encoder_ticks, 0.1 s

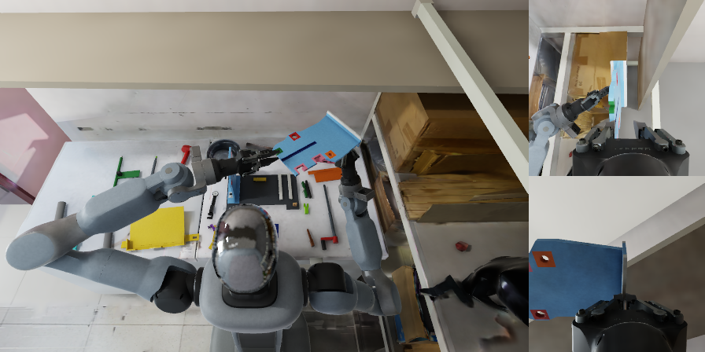R joints 123 -49 -145 111 69 34 -25, 467 -297 485, 44 28 85, 57 -82 -2, 5. L joints 80 28 -85 -130 139 9 -8, 339 -68 529, 34 -94 -7, 3 -6 100, 29. Camera -174 -43 1177, 56 1 -83, 1 -100 -1
3444,1494,397,3309,2837,2434,1759,5,2956,2370,1082,564,3628,2155,1953,29

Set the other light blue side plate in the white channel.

3460,1427,426,3313,2825,2385,1745,0,2956,2370,1082,564,3628,2155,1953,30
